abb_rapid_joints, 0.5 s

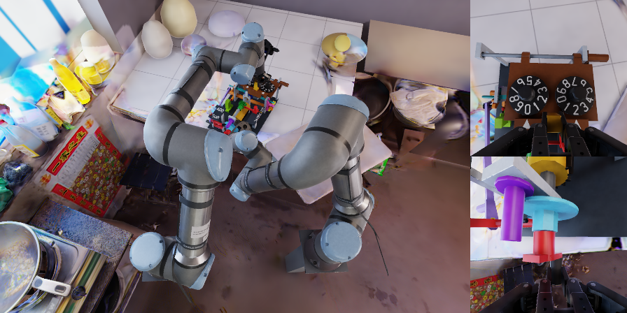R joints -35 -117 -127 6 79 -277, 493 66 34, 46 32 -83, -39 -76 -51, 17. L joints -110 -126 -65 -67 88 10, 694 -98 213, 20 -12 -97, -52 -86 0, 19. Camera -122 18 1068, 47 0 -89, -4 -100 -2
T_ROB_R: MoveAbsJ [-35.1,-116.7,-126.7,5.9,79.0,-277.2], vmax, fine, tool0;
T_ROB_R: g_MoveTo 16.6;
T_ROB_L: MoveAbsJ [-110.0,-125.6,-64.6,-66.6,87.7,10.5], vmax, fine, tool0;
T_ROB_L: g_MoveTo 19.3;

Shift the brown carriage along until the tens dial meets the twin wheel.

T_ROB_R: g_MoveTo 0.0;
T_ROB_L: MoveAbsJ [-109.9,-124.1,-68.9,-61.4,87.2,10.3], vmax, fine, tool0;
T_ROB_L: g_MoveTo 0.0;
